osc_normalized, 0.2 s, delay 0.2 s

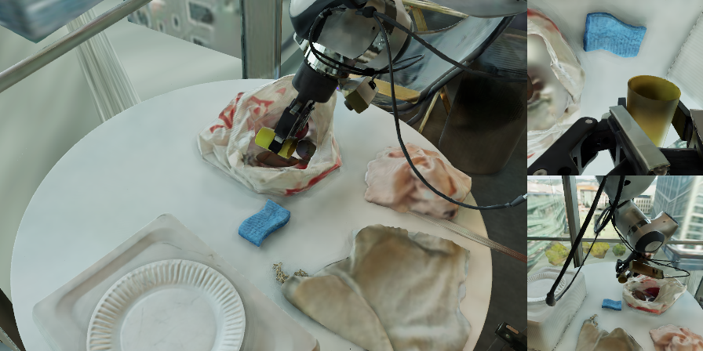R 696 9 205, 5 49 -87, -55 74 39, 41. Camera 139 389 813, 59 -37 -72, -53 -85 0

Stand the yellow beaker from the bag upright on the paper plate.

[-0.093, 0.140, 0.063, 0.074, 0.175, -0.123, 0.97]
